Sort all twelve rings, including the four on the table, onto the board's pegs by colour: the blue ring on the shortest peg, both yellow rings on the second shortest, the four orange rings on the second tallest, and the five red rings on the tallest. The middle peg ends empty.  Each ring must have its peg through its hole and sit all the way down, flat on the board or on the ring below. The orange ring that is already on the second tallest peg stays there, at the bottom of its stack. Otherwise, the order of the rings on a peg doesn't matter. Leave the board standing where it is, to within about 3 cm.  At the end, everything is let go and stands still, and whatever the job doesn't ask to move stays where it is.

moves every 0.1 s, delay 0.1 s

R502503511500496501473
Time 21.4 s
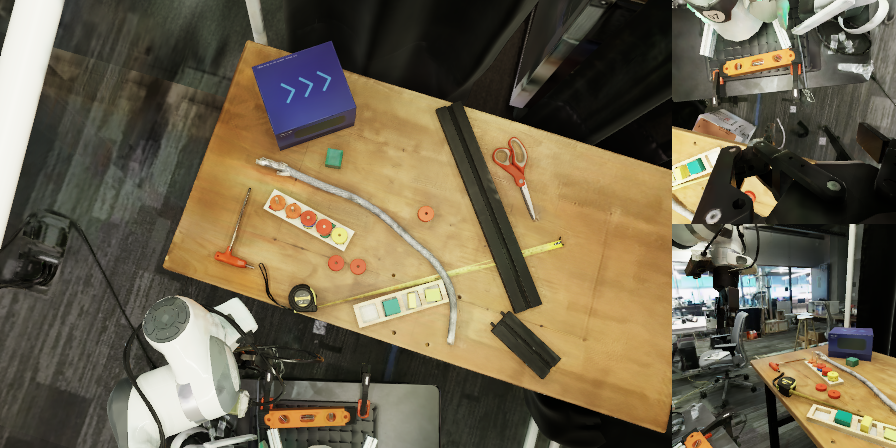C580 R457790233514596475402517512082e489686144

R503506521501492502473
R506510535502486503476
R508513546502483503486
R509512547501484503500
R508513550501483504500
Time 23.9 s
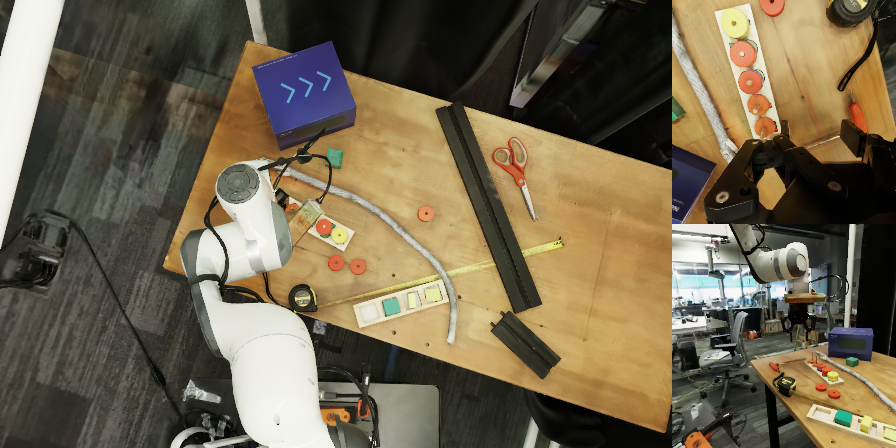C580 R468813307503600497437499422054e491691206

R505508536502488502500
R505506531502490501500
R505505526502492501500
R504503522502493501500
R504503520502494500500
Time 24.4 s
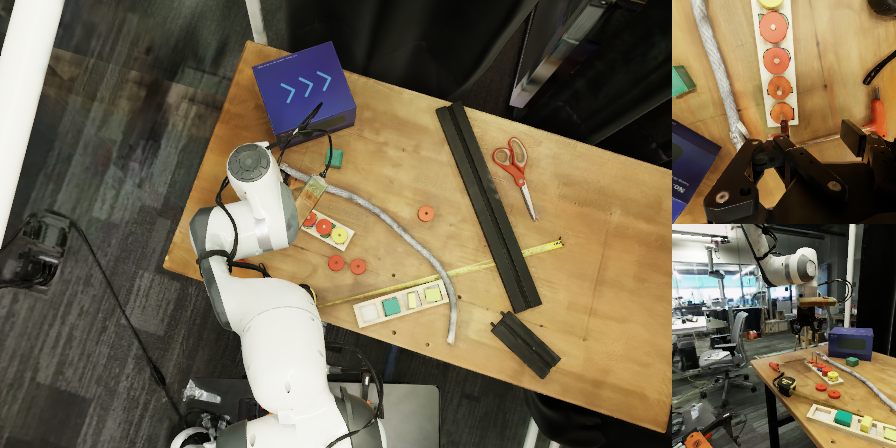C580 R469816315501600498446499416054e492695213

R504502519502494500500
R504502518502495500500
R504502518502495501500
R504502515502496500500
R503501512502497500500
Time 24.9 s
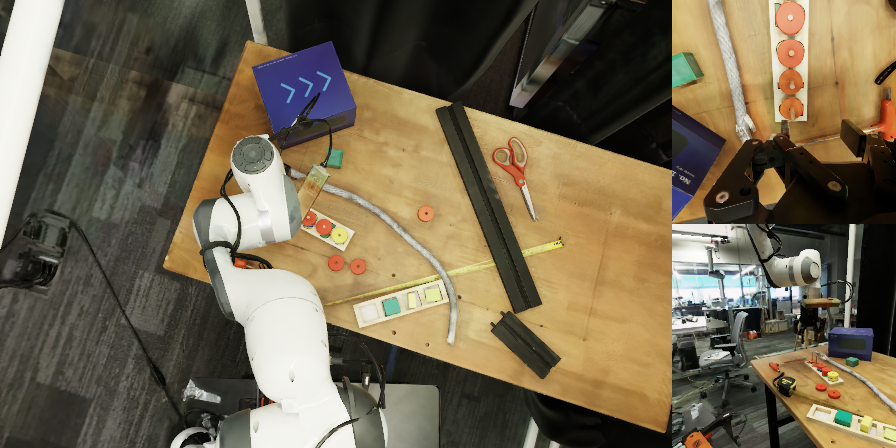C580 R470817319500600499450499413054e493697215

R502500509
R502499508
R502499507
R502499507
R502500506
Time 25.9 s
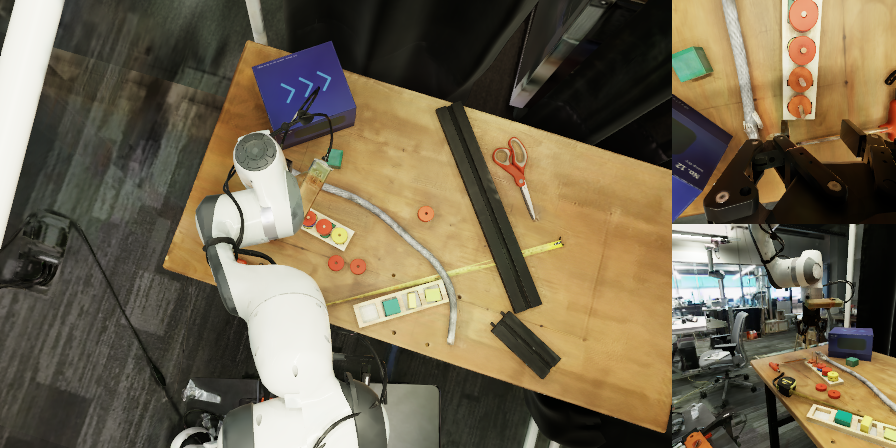C580 R470817321500600500452500412054e493699217

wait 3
R500506500
R500513500
R501522501
R501529502
R501533502
R502533501
R502524501
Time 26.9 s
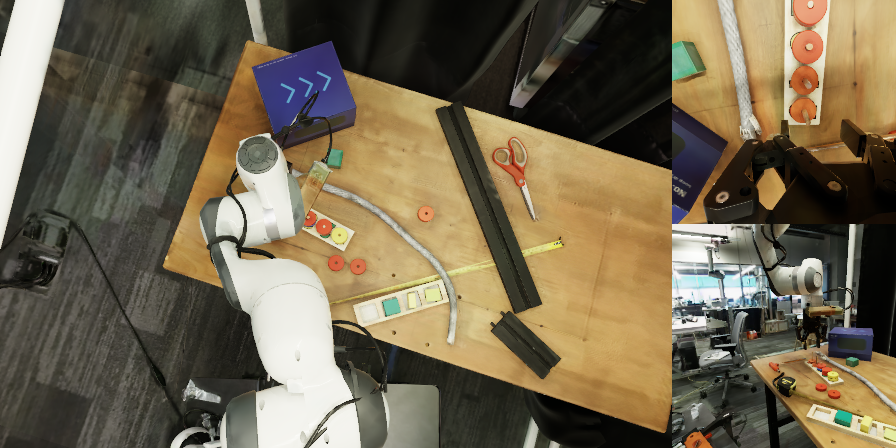C580 R470827322500600500453500412054e494701221

R503520501
R503516501
R503515502
R503514501
R503510501
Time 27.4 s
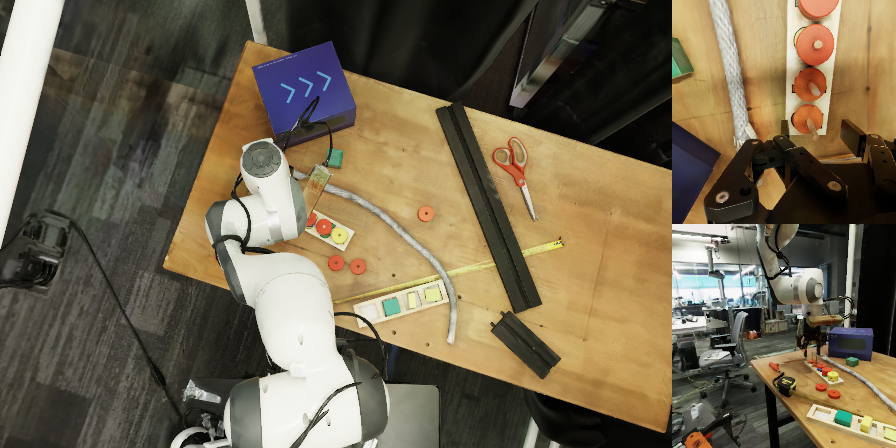C580 R470833322499600500454499411054e494705225

R503509501
R502508502500503499500
R502509502500503499500
R502510502500503499500
R502508502
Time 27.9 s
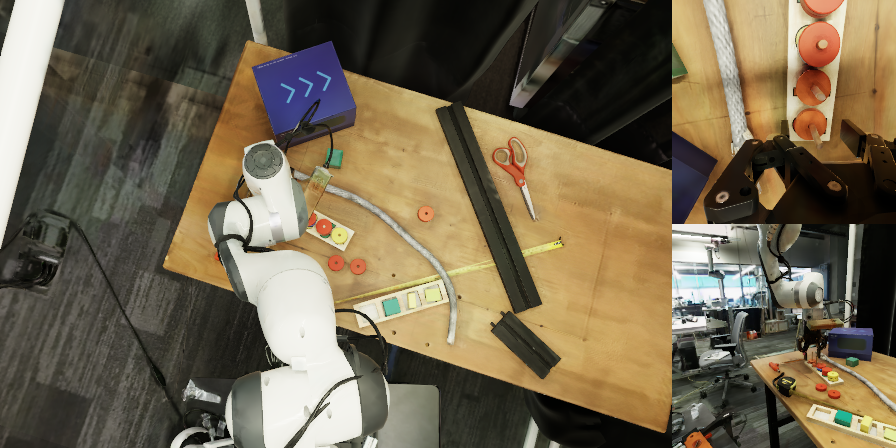C580 R470837322499600500454499411054e494706226

R503506502
R503503502
R502501501
R502500501
R502500501
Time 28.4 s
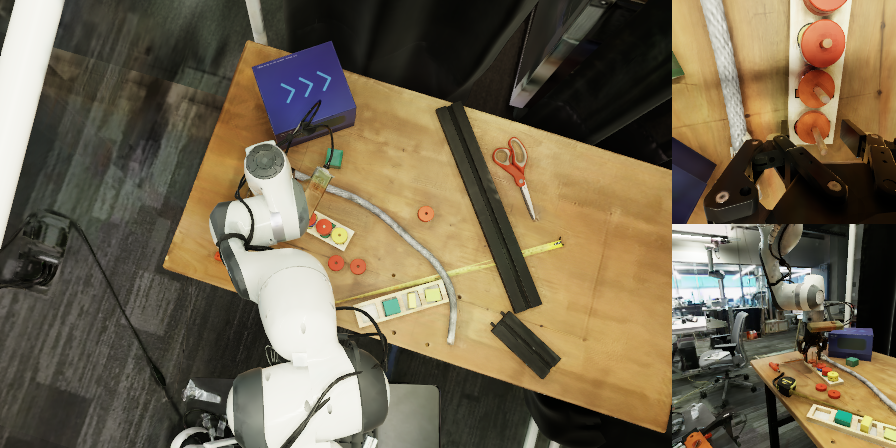C580 R470838323499600500453499412054e494707227

hold
hold
hold
hold
hold
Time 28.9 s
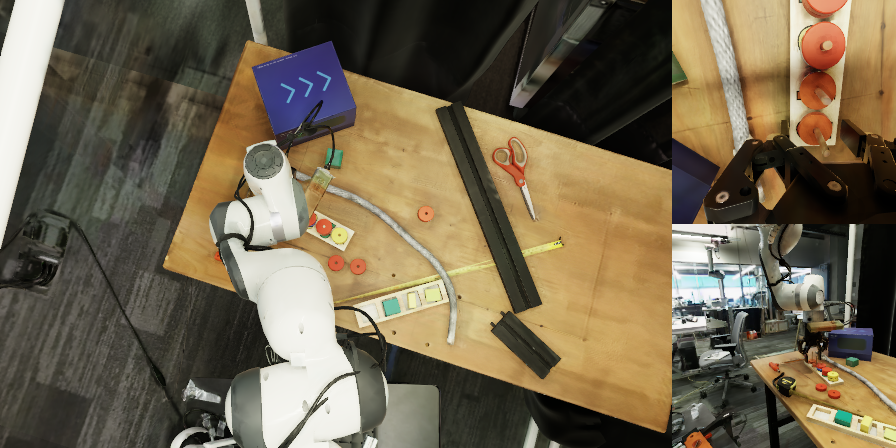C580 R471838323500600500451500413054e494707227

hold
hold
R501500500500500500465
R501500500500500500465
R501500500500499500469
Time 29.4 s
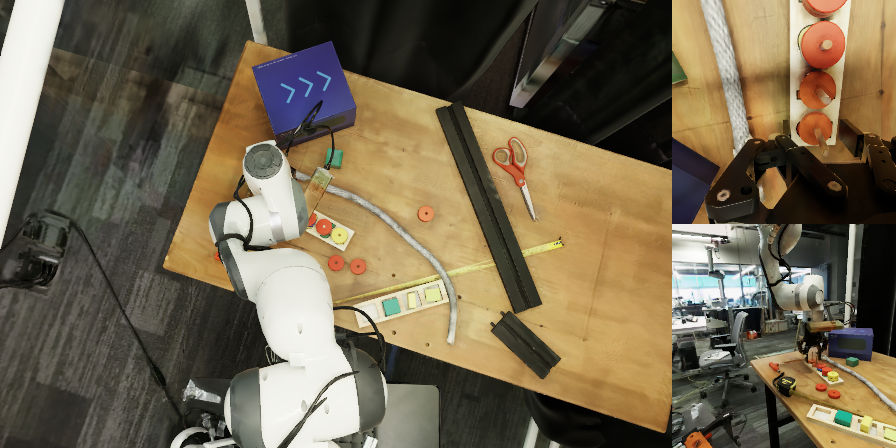C580 R471838323500600500451500413041e494707227

R501500500500499500478
R501493499500500500485
R501487498500500500485
R501478496500500500485
R501470494
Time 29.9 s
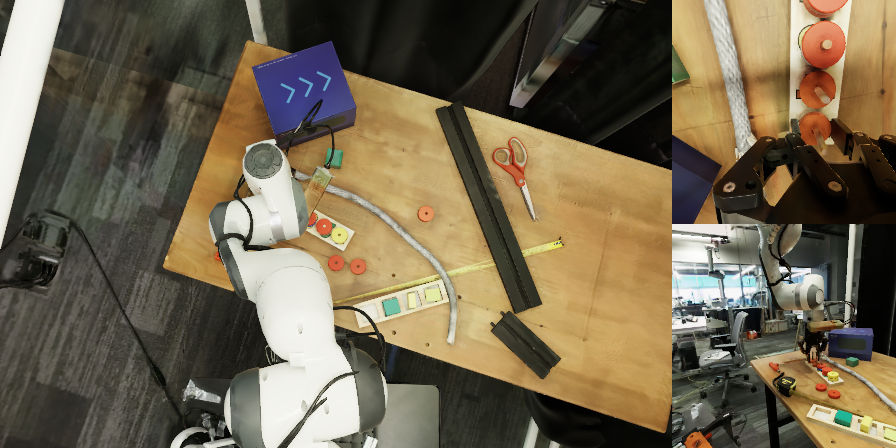C580 R471837324500600501451501413035e494706226

R501465491
R501463487
R501465485
R500468483497500501490
R509476480497500502490
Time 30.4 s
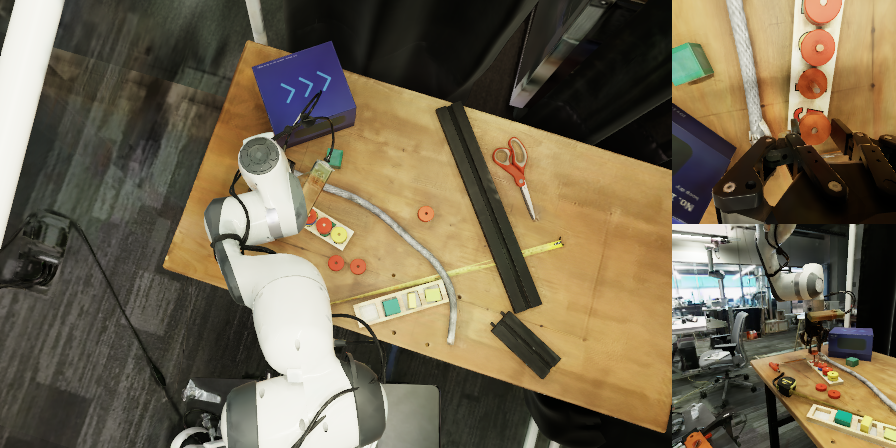C580 R472826325502600503452503413035e494702222

R516483477497500502490
R516489477497500503490
R515496476496499503490
R511501478497499503490
R509503479497499503490
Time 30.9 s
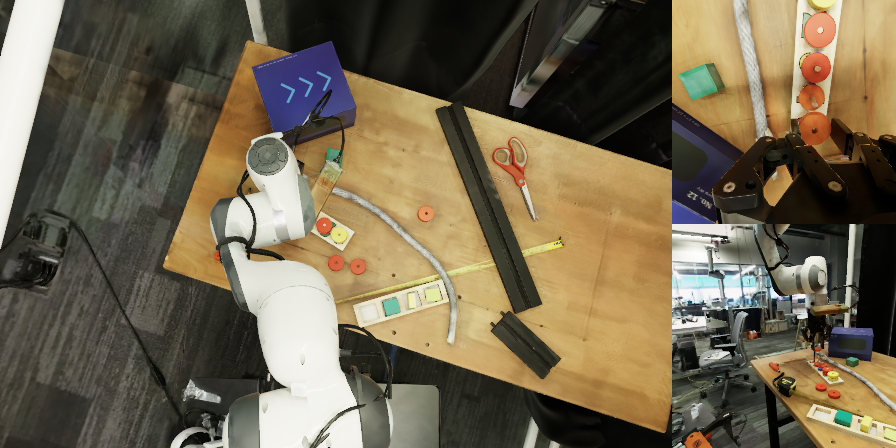C580 R478823322503600502451503413035e495700219

R507503481498499503490
R504500484498499503490
R501501487499499503490
R499502489500499503490
R498504489500499503490
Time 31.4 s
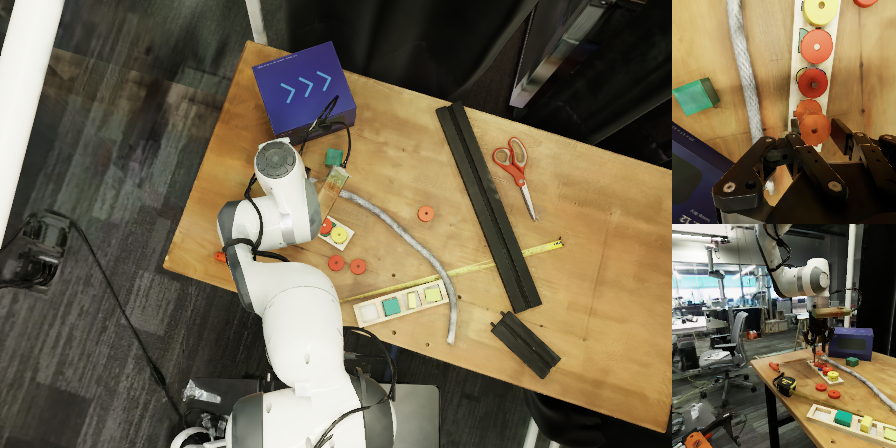C580 R480826320503600500451502413035e496700219

R498506490500499503490
R499505491499499503490
R499504492499499503490
R499502493500499503490
R499502494500499503490
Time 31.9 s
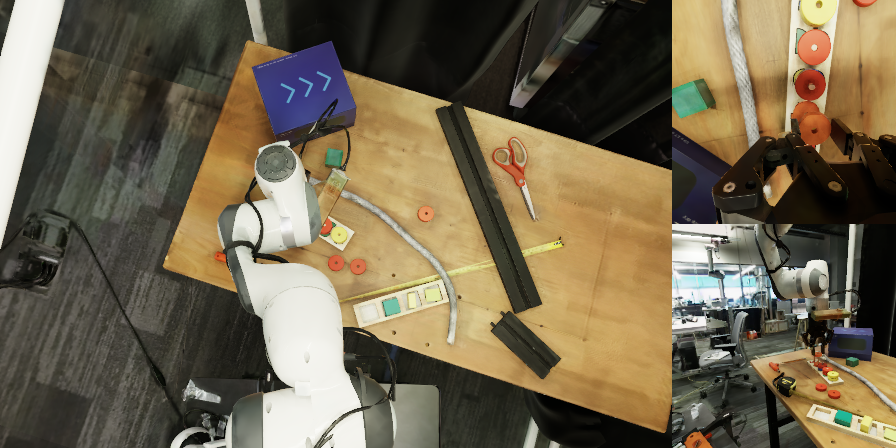C580 R480827319503600500451502413035e496700219

R499502494500499503490
R499501494499499503490
R499500494
R498499495
R498498497
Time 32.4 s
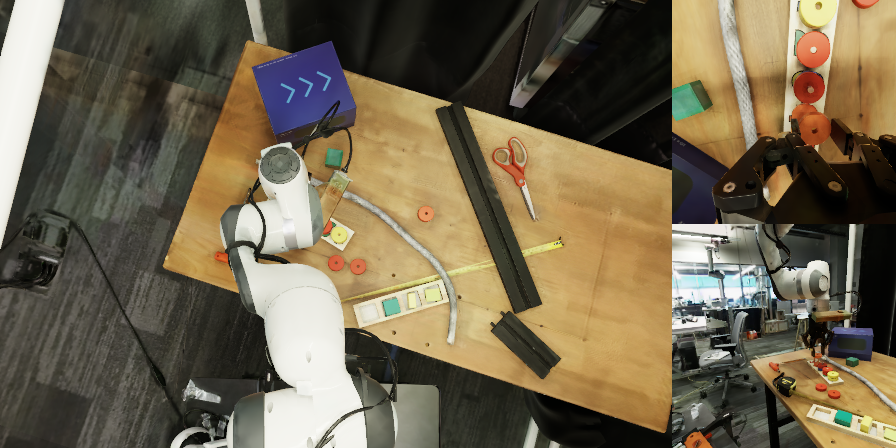C580 R480828318501600500452500412035e496700219

R498498498
R498497498
R499497498
R500498499
R501498499
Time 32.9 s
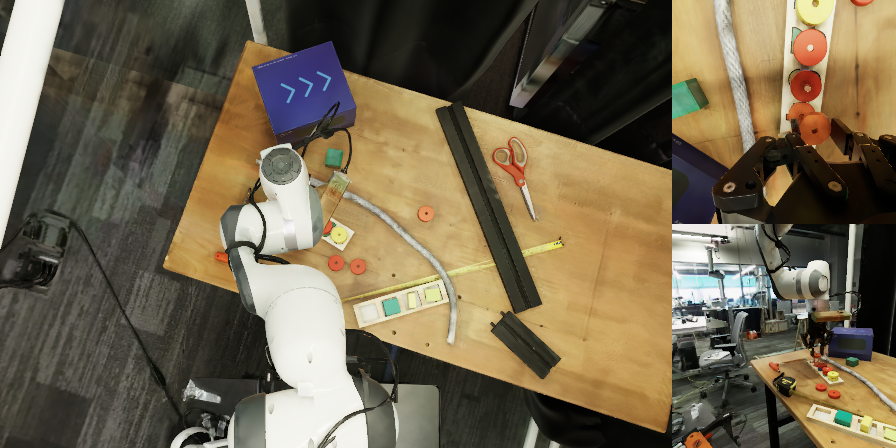C580 R479828318500600500452500412035e496699219

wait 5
R500501501
hold
R500501502
R501501502
R501501503
R501501503
R501501504
R501501504
R501501504
R501501505
R501501505
R501502506
R501502506
R501502506
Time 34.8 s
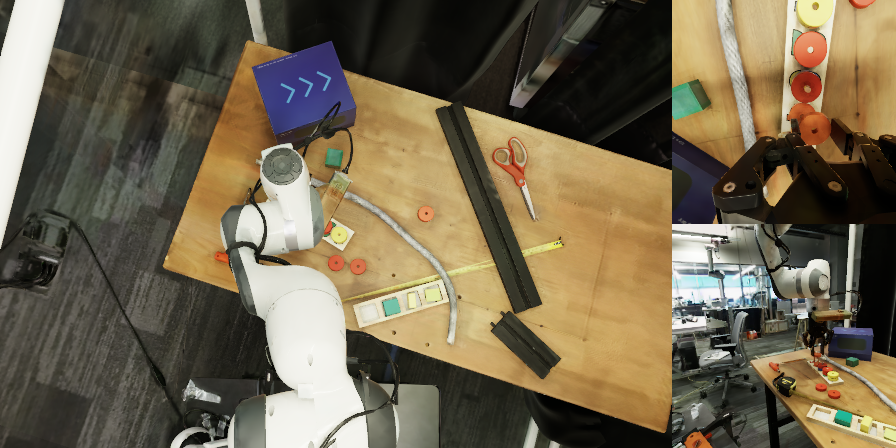C580 R480827318500600500452500412035e496699218

R501503505
R501504505
R501504505
R500505504
R501505504
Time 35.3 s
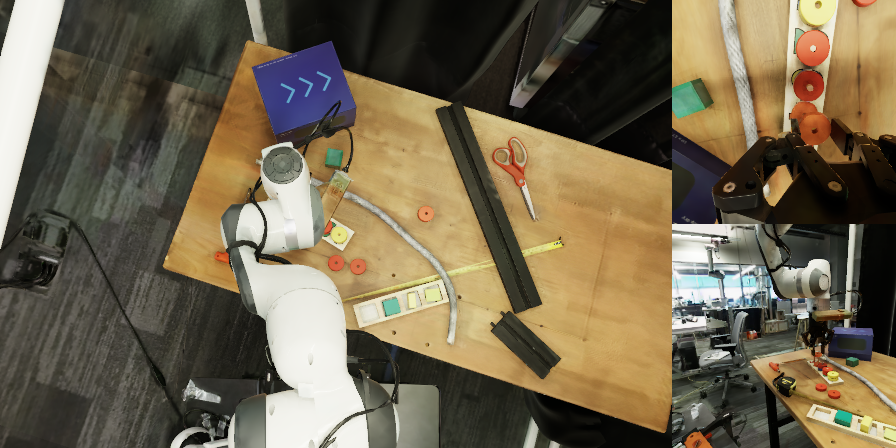C580 R480827319500600500452500412035e496699219

R501504502
R501502501
hold
R500500499
hold
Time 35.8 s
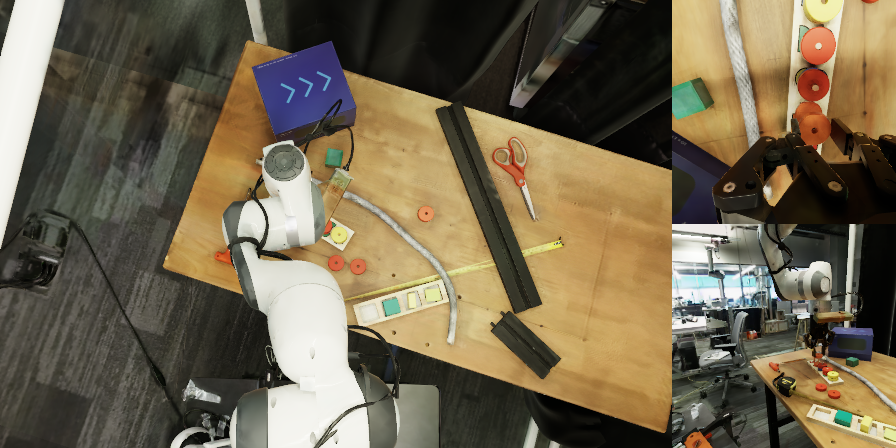C580 R480829320499600500452499412035e497701220

hold
hold
R500500499
R500501499
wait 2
R501502499
R501504499
R501506499
R500509498
R500511499
R500512499
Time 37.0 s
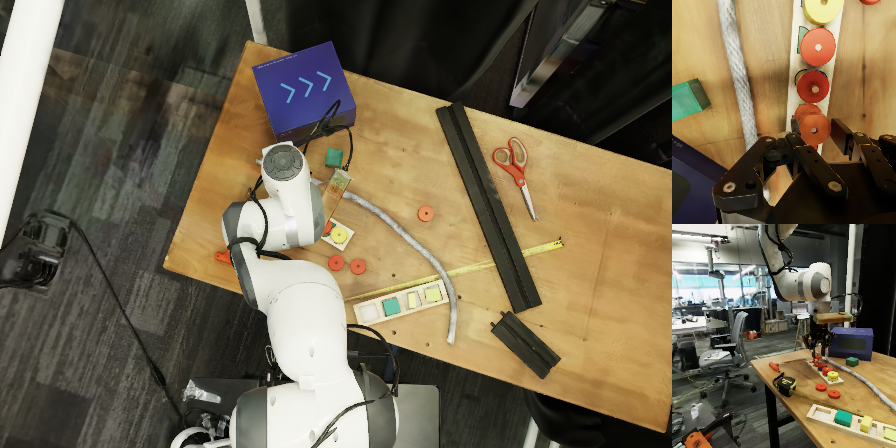C580 R480830319500600499453499412035e497701221

R500511500
R500511501
R499511501
R499509502503501500490
R499508502503501500490
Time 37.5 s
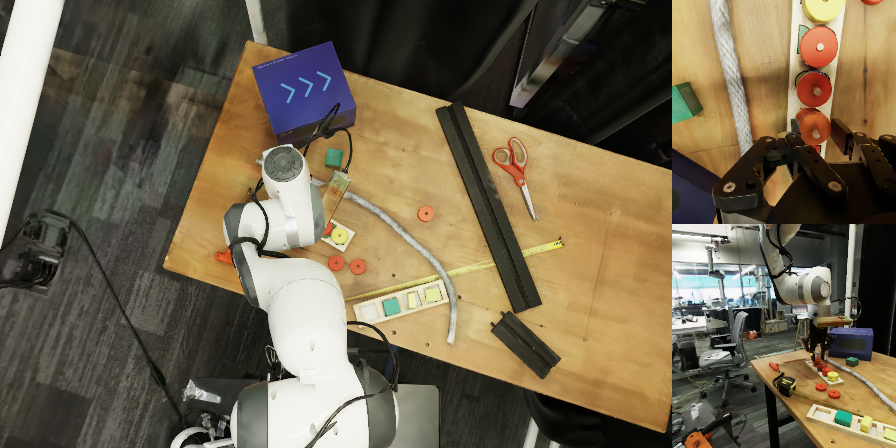C580 R480833318500600497453498412035e497702222

R499507501503502500490
R499505501503502500490
R500504501503502500490
R500503501503502500490
R500503501503502500490
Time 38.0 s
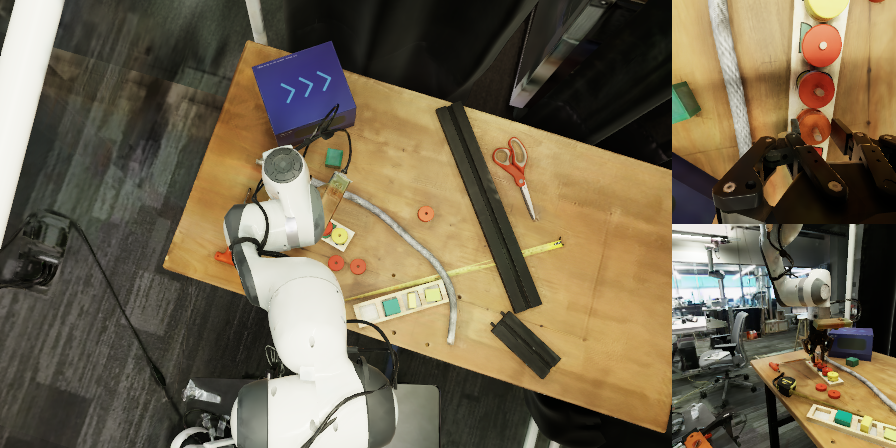C580 R480835318500600498453498412035e497703223

R499503501503502500490
R499503501502502500490
R499502500
hold
hold
hold
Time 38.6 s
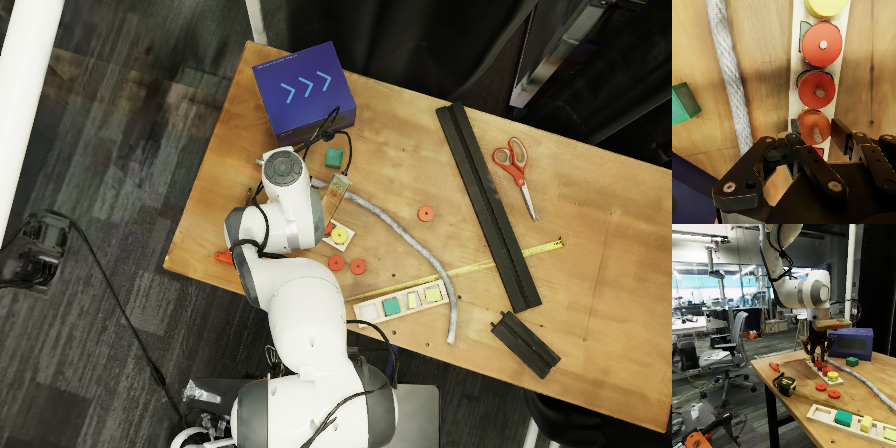C580 R480835319500600499452500412035e497703223

hold
hold
R500499499500500500520
R500498499500500500520
R502494498500500500520
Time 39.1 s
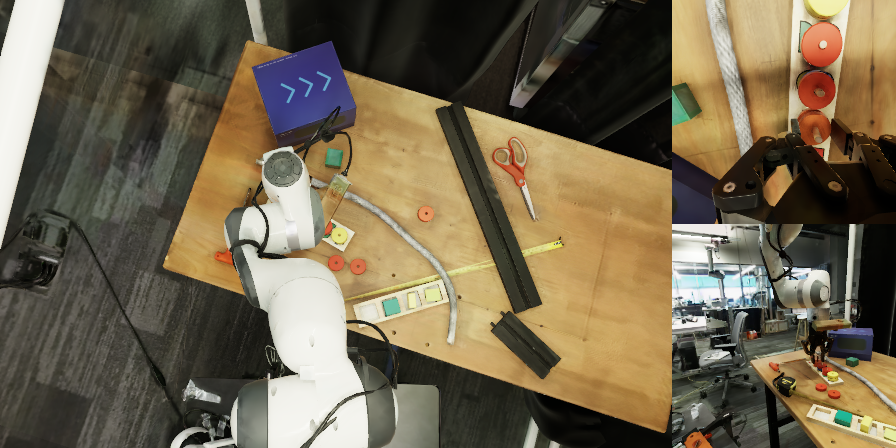C580 R480835319500600500452500412039e497703223

R504490497500501500511
R512488493
R518487488500502500500
R518489486
R518493485
